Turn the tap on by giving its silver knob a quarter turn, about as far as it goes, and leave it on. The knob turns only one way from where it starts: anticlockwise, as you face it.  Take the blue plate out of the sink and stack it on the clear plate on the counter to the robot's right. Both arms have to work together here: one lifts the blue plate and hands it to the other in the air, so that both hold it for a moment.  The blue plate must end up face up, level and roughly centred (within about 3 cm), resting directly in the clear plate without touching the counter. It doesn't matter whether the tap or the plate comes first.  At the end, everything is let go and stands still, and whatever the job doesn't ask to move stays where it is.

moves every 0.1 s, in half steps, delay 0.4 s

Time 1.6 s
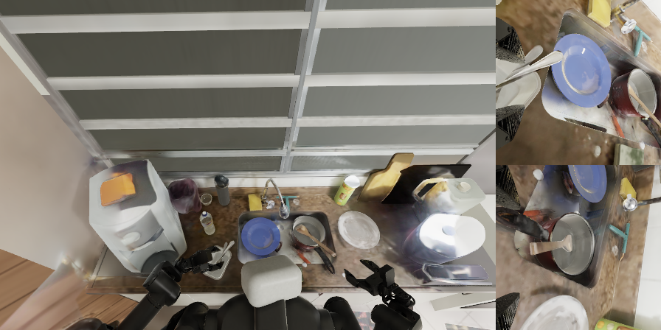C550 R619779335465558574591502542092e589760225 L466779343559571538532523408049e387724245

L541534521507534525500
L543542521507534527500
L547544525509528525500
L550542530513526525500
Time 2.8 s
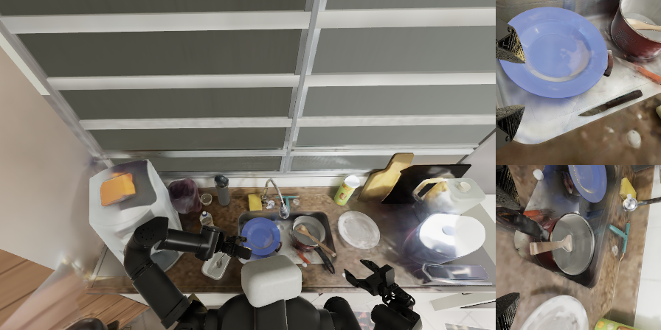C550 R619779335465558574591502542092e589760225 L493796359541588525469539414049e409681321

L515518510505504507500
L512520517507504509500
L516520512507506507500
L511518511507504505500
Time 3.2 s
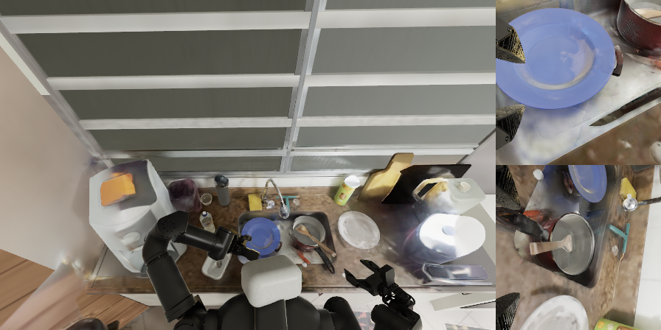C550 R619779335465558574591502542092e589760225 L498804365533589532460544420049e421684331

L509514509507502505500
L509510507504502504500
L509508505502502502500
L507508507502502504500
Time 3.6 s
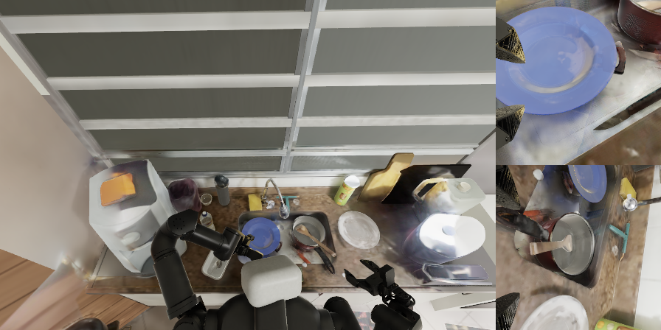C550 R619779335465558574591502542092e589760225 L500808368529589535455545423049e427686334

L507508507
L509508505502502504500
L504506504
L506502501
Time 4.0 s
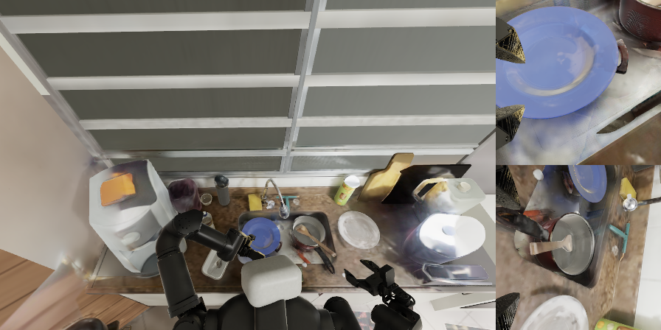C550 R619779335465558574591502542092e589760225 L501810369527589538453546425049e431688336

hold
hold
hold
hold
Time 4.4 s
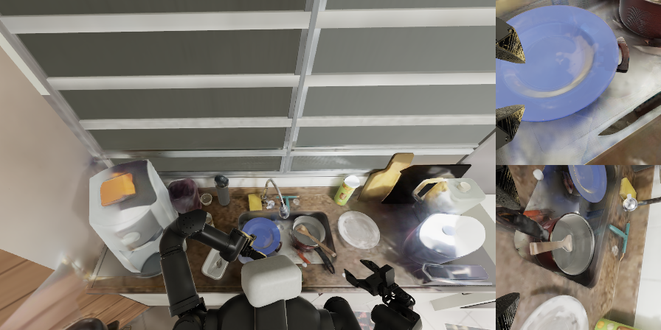C550 R619779335465558574591502542092e589760225 L502811370525589539451546426049e433689337

R500500500495510511460 L497504488502500500492
R500500500489518523460 L491508477504500498492
R500494504489520525462 L490510467502502498494
R500492504489520525478e524500513 L484512470
R500494504494514517492e521496506 L488508479
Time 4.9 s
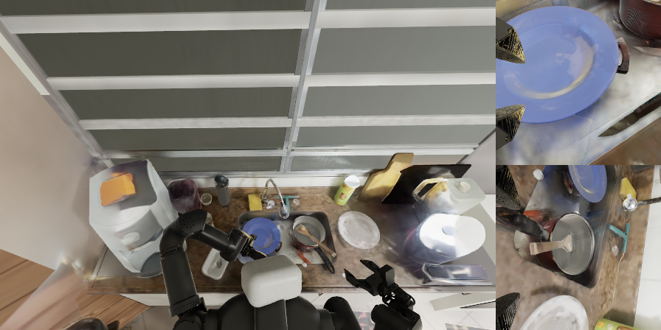C550 R619780335465558574592504540090e589760226 L502811370525588539451547426048e433689337

R504496502490516519500 L490514483
R502498500486524532500 L492518483502500498500
R503492506488526532500 L492522481
R503492506490520521500 L490518483
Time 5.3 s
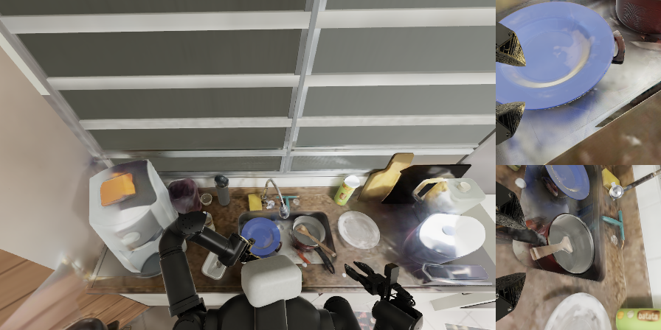C550 R619780335465558574594524526051e592761229 L501812365527587541451549428041e432691337

R503492508492516519500 L497514494
R501494506491518523500 L500516504
R509498495483524528500e572432445 L503516508
R507492491481526530500e565438456 L503514506
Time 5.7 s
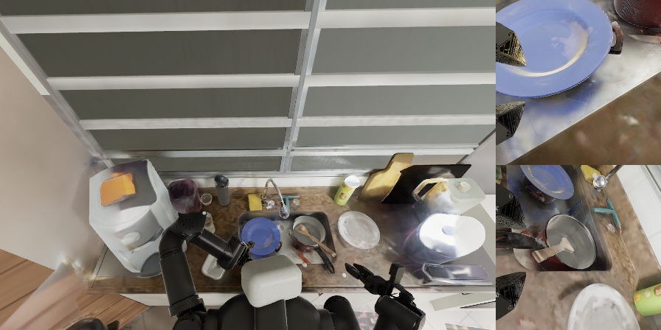C550 R619780334465558573589545507050e595762234 L500815363528587541452550428041e431694337

R507486491482528532500e553450468 L502512504
R509482491484528534500e544450467 L503512506
R511480491484528532500e540446459 L502512504
R511488489485524528500e535442454 L500510504
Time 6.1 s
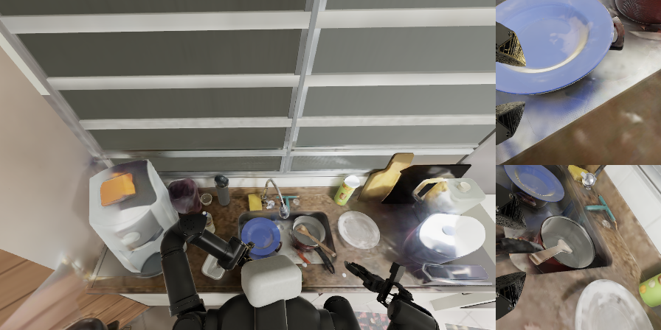C550 R618782336464557574584555498050e601759232 L500818363528587541452550428041e432696337

R509500489487520524500e527444455 L500510504
R503512488488512516500 L500508504
R497510492489508513500 L500508502
R498506496493508511500 L500508502e498514498
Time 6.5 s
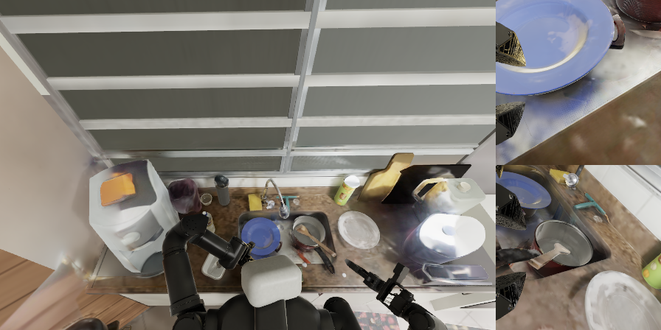C550 R618779337465556575572567483050e608752227 L501820364528587541452550428041e433698337

R500506496493508511500e512466481 L500508502e496514498
R500504498495506509500e514468482 L500504502
R497508494493506509500 L500504504
R498504496491510513500 L501506506
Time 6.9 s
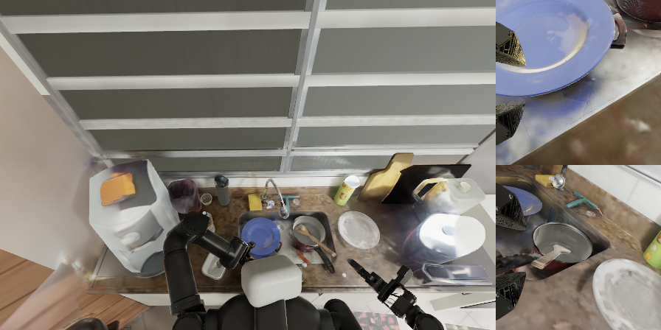C550 R619779335465557574562574472050e611744221 L502821365528587541452550428041e434699338

R498504496492510515500 L501506506
R498506496492510515500 L502506504
R500506498492512515500 L502506502
R500504498493508511500 L502506502
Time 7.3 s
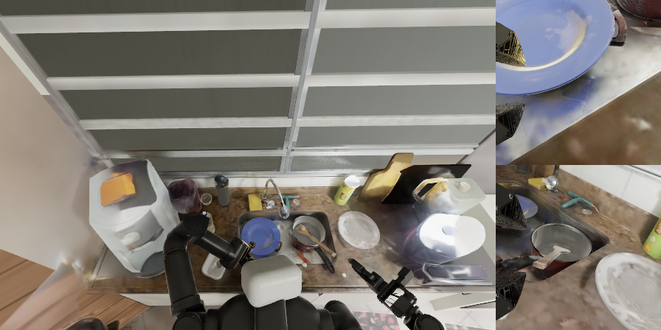C550 R619779335465557574554577466050e613739218 L502823365528587541452549428041e434700338

R500504496493508511500 L502504500
R500504498494510515500 L500502500
R498506496495506509500 L500502500500500500460
R500506498 L500502500502500500460
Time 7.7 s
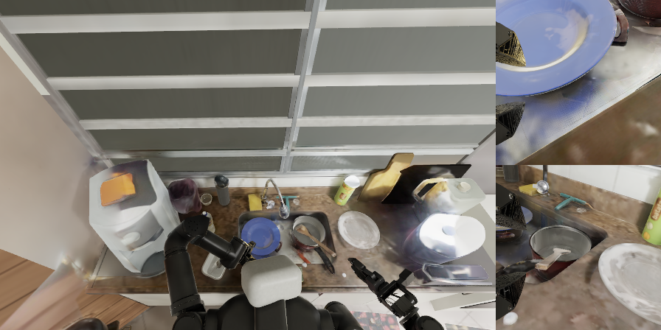C550 R619779335465557574543580458050e613736217 L502824366528587541452550428041e434701338

L498504496500500500468
L495504494498498502469
L495504494498498502469
L495504494
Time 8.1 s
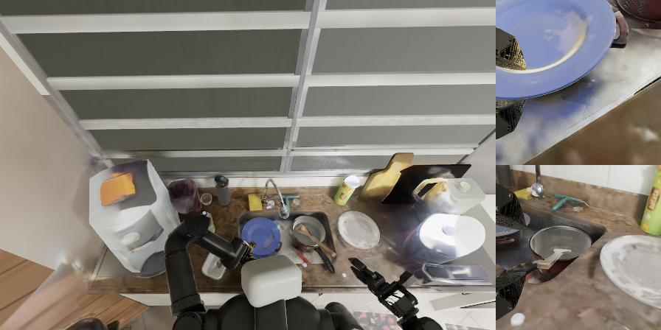C550 R619779335465558574535581453050e613735216 L503824367528586542452551428032e434702338

L496504496
L496504496
L495504494
L495504494
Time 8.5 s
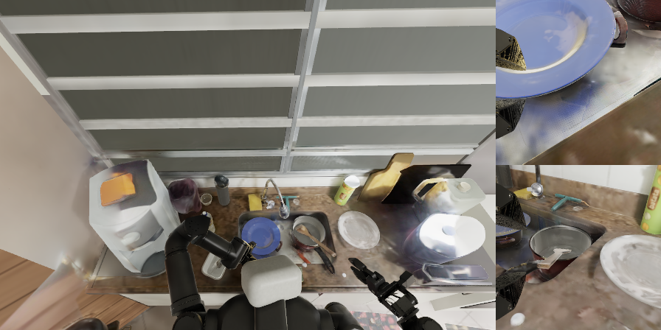C550 R619779335465558574535581453050e614735216 L503823367528586542452551428032e435702338

L496504496
L496504496
L496504496
L495498494500500500490
L493492495502500498490
L493482495506500495490
L494476497509500495490
L498470500511500493472
L500468502511500493473
L500470504515500490475
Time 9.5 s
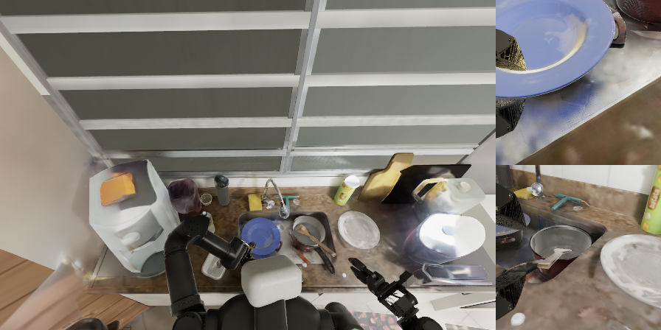C550 R619779335465558574535581453050e614735216 L503822366529585543453552429030e434702337

L502470504517500488477
L500472502517500488480
L500474500515500490483
L500500500500500500485
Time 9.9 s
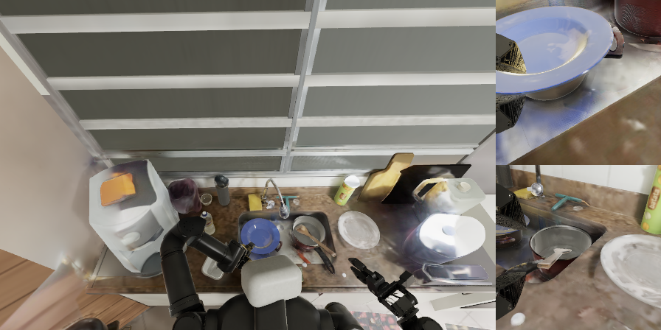C550 R619779335465558574535581453050e614735216 L502817366533580550455560433022e430701336

L500500500500500500488
L500494502504500498487
L500496500502500498487
hold
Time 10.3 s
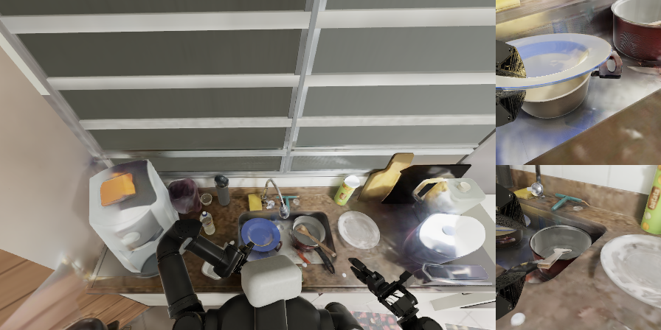C550 R619779335465558574535581453050e614735216 L503812367538572558460569440013e426703335

hold
hold
L500484502509500493490
L502468504521500488490
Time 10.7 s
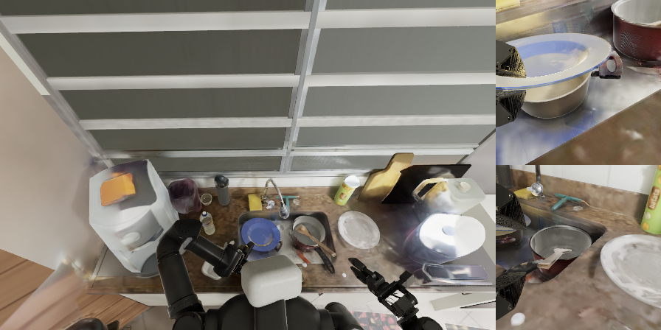C550 R619779335465558574535581453050e614735216 L503812367538572558460570440013e426703335

L502462502520500486490
L502460498515500488493
L513450494511502491494
L527442489509506493500
L551432492517516486500
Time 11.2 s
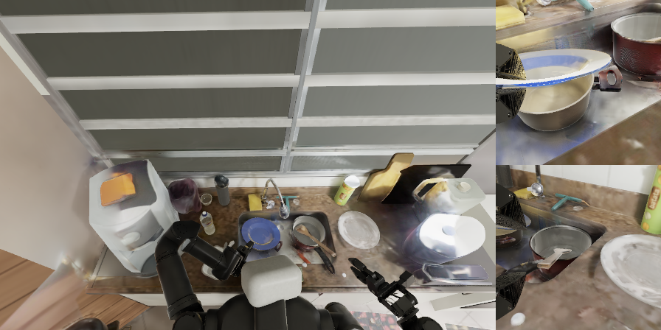C550 R619779335465558574535581453050e614735216 L503807368543563565464577448007e424704334

L564434493522522481500
L559444487520524482496
L557448487518524482496
L553444492520524482496
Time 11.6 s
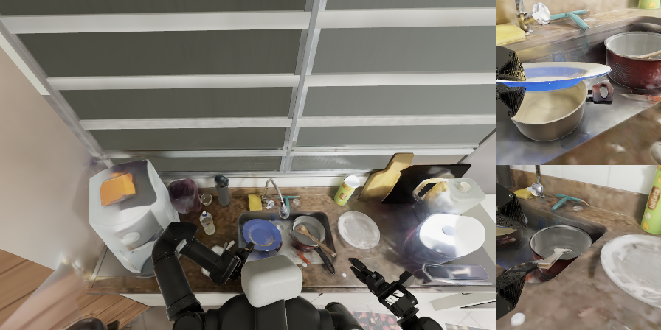C550 R619779335465558574535581453050e614735216 L506799365548557567467582454005e421704333

L549446492522526479496e502488500
L542452497520522482496e500492500
L532460498515516486496
L526466501513512490496
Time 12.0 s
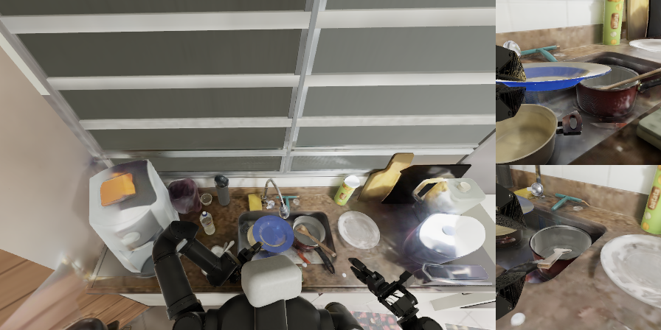C550 R619779335465558574535581453050e614735216 L517789362565542563472591469005e422701333

L524470501511510491496
L514480502507506493496
L509482505506504495496
L507484505
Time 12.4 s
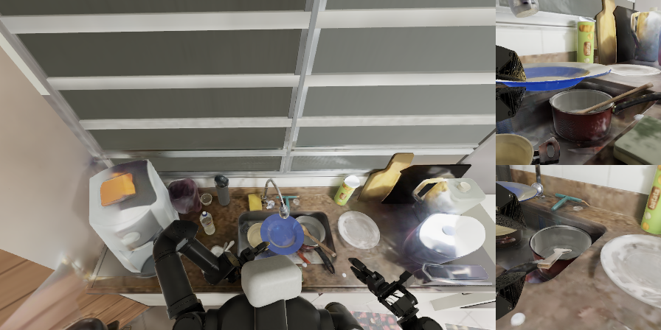C550 R619779335465558574535581453050e614735216 L524782360577528557478596482005e423699333

L507484505
L507486505
L509486505
L506488503
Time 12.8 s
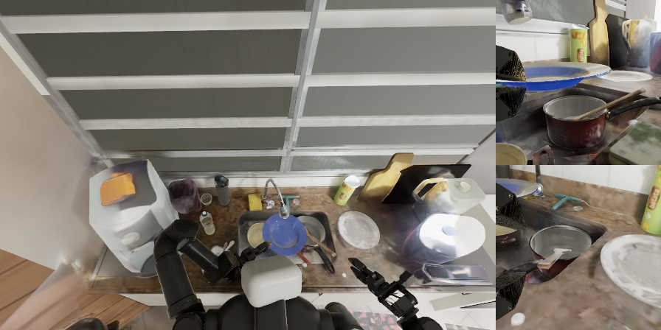C550 R619779335465558574535581453050e614735216 L526781359580525555480597485005e424699334

L504490502
L502494502
hold
hold
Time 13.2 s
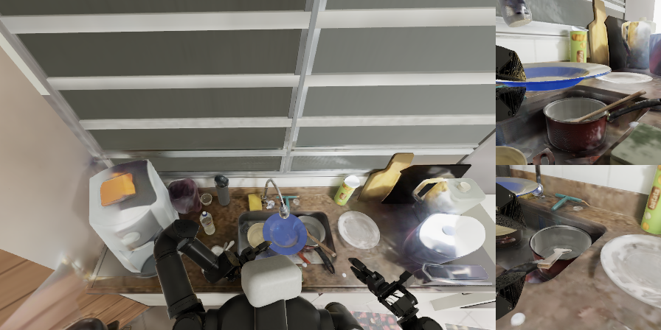C550 R619779335465558574535581453050e614735216 L526780360580524555481597486005e424699334

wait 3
R478508505502498504500e494508501
R422522521510492513500e479532506
R350528542517484524500e459560515
R293512556526478533500e446576524
R275484560532476535500e441576531
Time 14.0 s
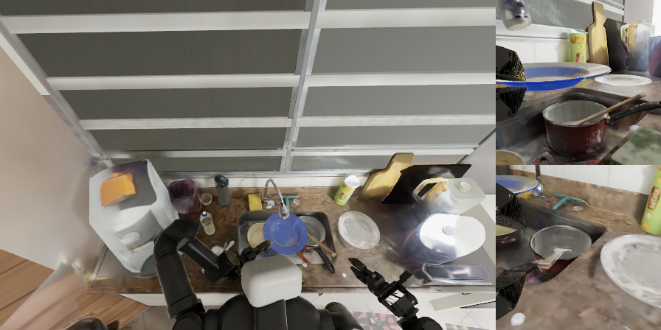C550 R618780335465558574535581453050e613736216 L527779360580523555481597487005e424698334

R298462549530478531500e445564530
R365460530521484522500e463542524
R445478512511494509500e483518512
R491492505
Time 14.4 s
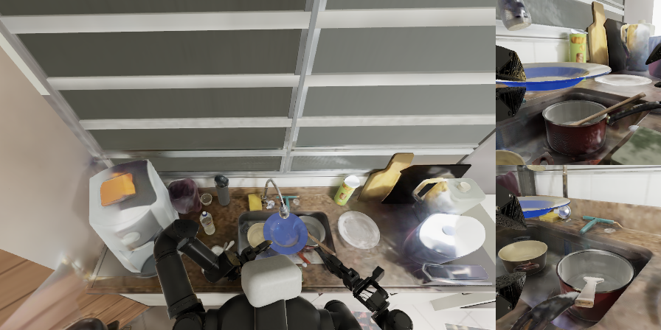C550 R587784344448540575525592469050e606746219 L527779360580523555481597487005e424698334

R500498504
hold
hold
hold
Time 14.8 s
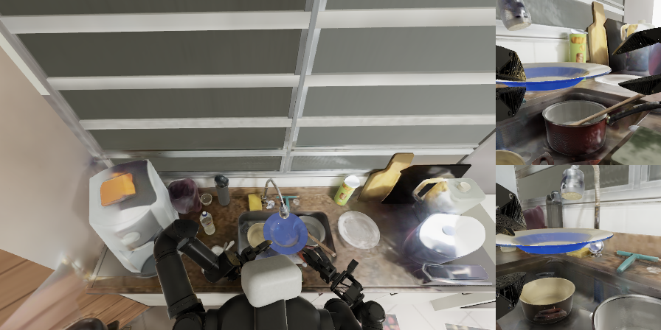C550 R564778349437524574516597482050e599753222 L527779360580523555481597487005e424698334

hold
R497500506500500502474
R493502511500500502474
R491502511500500500480
R491504509500500500492e515496504
R491502509e517494504
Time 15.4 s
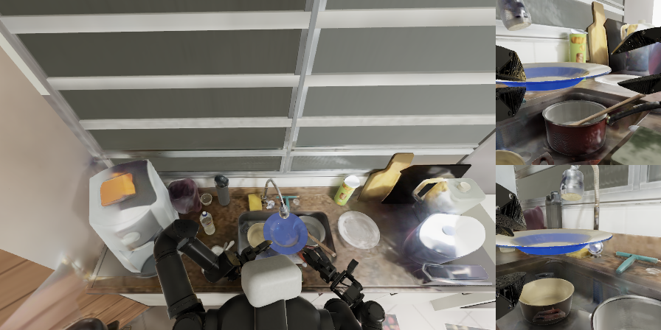C550 R564778349437523574515597482047e599754223 L527779360580523555481597487005e424698334

R488504503
R492502503
R494500505
R495500507
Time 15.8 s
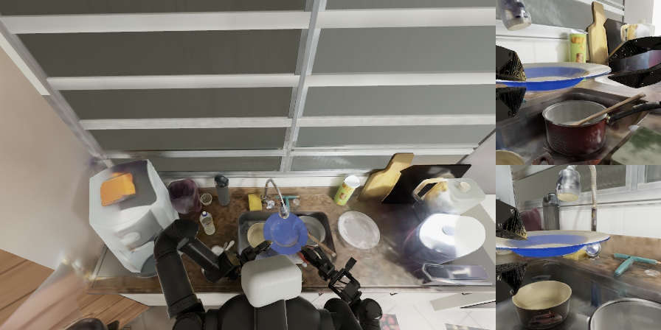C550 R563778352438522575514597483025e600754224 L527779360580523555481597487005e424698334

R495502507
R495502507e513496505
R495504507e515494504
R492502501
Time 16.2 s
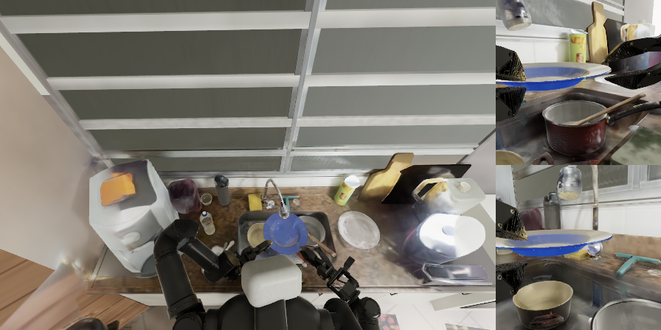C550 R561779353437522575514597483024e601754225 L527779360581523555481597487005e424698334

R494502501
R494502505
R495502507
R494502505
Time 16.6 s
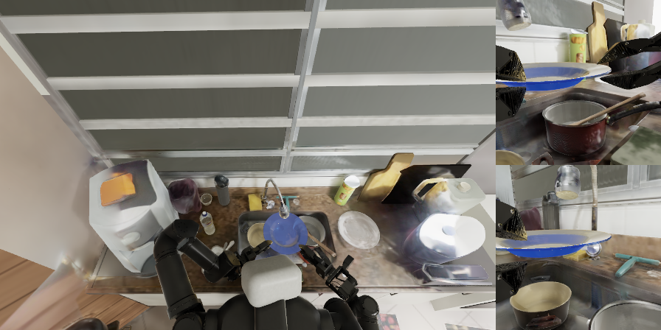C550 R560779354437522575514597483024e602754226 L527779360581523555481597487005e424698334

R496504504
R496504504
R500502502498500500475
R500502500498500500475
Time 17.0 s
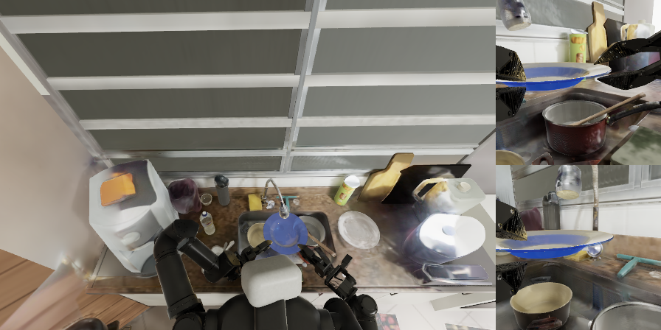C550 R559779355437522575514597483024e602755226 L527779360581523555481597487005e424698334

R500502500500500500484
hold
hold
hold
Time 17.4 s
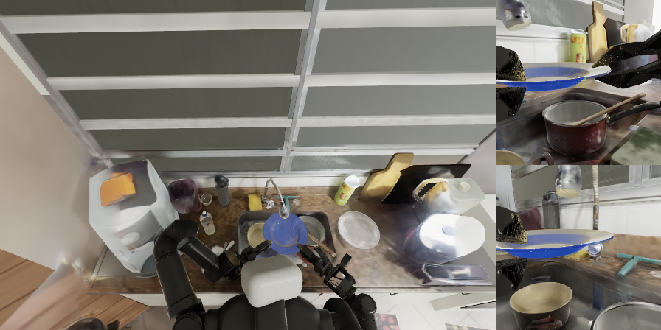C550 R559779356437523574514597482010e602755227 L527779360581523555481597487005e424698334

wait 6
L500500500500500500532
L500500500500500500532
L500502500500500502526
R498490502 L498506498498498502510
R498490502 L498506498
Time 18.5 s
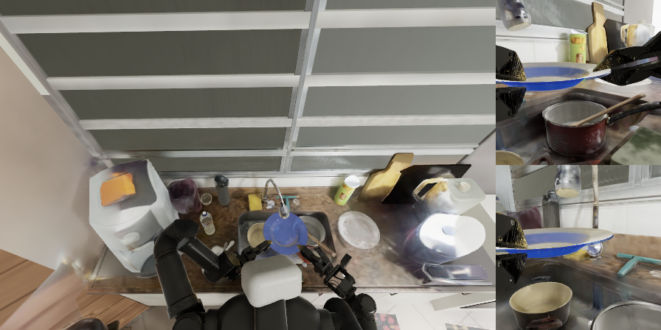C550 R559780356437523574514597482004e602755227 L527779360581523555481597487005e424698334

R500492500 L500504498
R500494500
R500496502
L469480479
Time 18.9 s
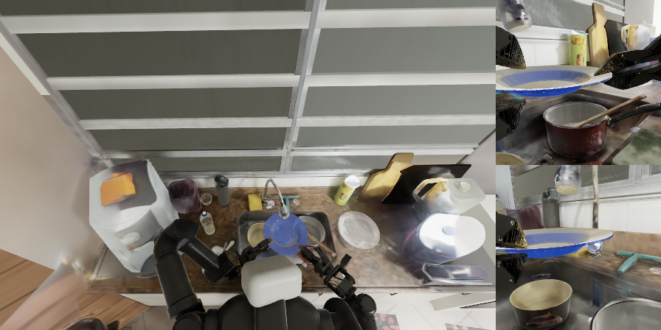C550 R559781356437524574515597482004e602755227 L527778360580523555481597487035e424698334

L439458459
L422448451
L422448453
L453470473
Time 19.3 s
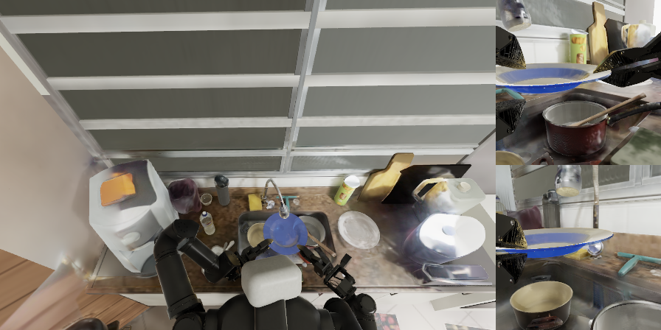C550 R559780356437523574515597482004e602755227 L526778359580523555481597487035e423697333

L481492494
hold
hold
hold
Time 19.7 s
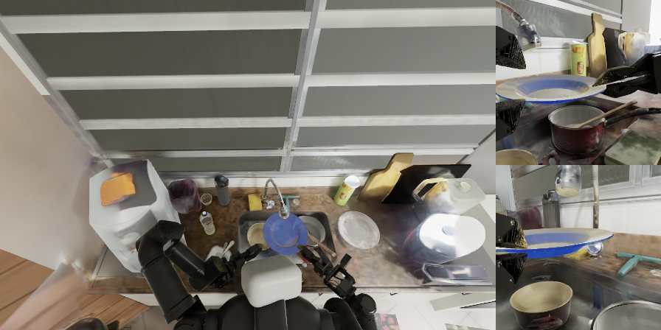C550 R559780356437523574514597482004e602755227 L513768350580523555481597487035e414687327

R511500505500504500496e502498500
R539502520498514502496e504496498
R577506535498526502496e507492493
R616514545496538502496e509488489
R648518545494548503496e511484487
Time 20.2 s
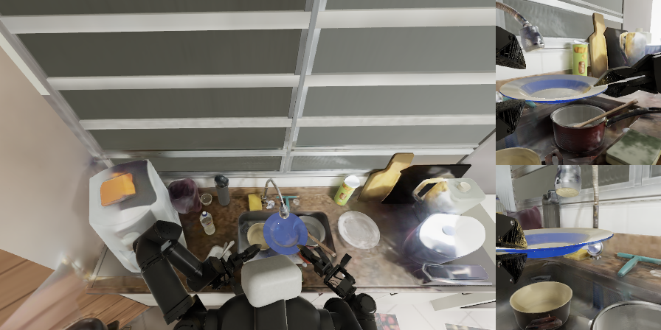C550 R559780356438523575514597482004e602755227 L512768350580523555481597487035e413685326

R673520536494554501496e512480484
R690522520496556498496e512480484
R696522504496556496496e512480484
R692522486494554497496e513480486
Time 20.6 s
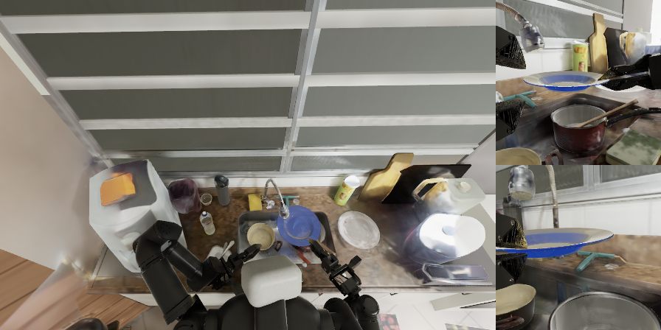C550 R578780365456522587507597479004e603753226 L512768350580523555481597487035e412685326

R674516472495548494496e513480488
R647512465497542492496e511484489
R611510467497532494496e507488493
R562506479498516496496e506492495
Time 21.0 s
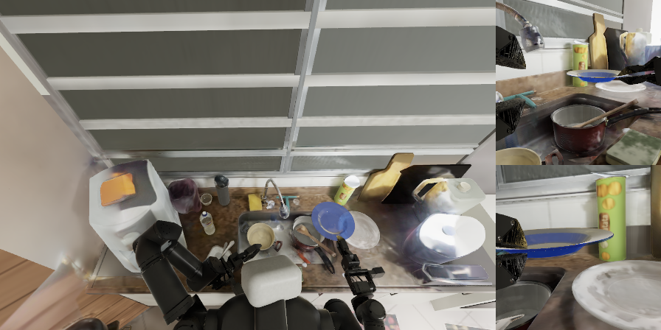C550 R619784369496525597497597475004e606750223 L512768350580523555481597487035e412685326

R523502491498506498496e504496498
R506500497
hold
R496502498
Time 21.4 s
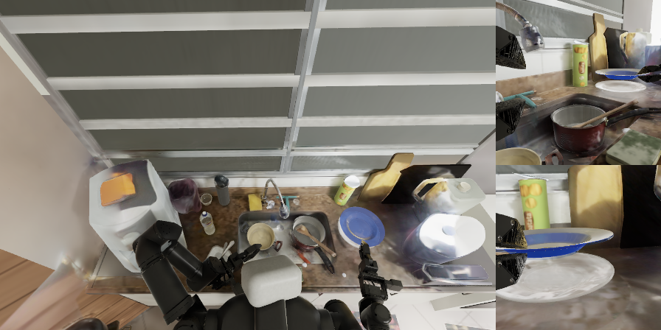C550 R647786363523526594493597475004e607747221 L512768350580523555481597487035e412685326

R496502498
hold
hold
hold
